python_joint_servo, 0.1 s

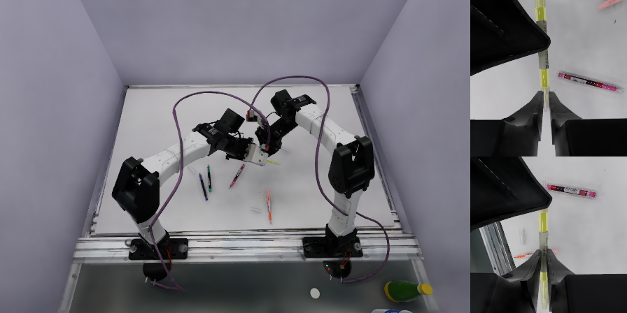R joints 24 112 97 -68 -44 -35, 294 -58 144, -22 67 -71, 82 -27 -51, 8. L joints -41 97 79 -39 24 68, 300 -3 144, 10 -64 -76, -88 31 -37, 9. Camera -167 45 951, 49 -1 -87, -1 -100 0
right.servo_j([0.418, 1.951, 1.699, -1.192, -0.769, -0.609])
right.gripper.move(0.008)
left.servo_j([-0.715, 1.697, 1.371, -0.673, 0.426, 1.195])
left.gripper.move(0.009)

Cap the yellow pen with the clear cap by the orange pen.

right.servo_j([0.418, 1.950, 1.701, -1.189, -0.779, -0.607])
right.gripper.move(0.000)
left.servo_j([-0.721, 1.695, 1.375, -0.677, 0.439, 1.179])
left.gripper.move(0.027)
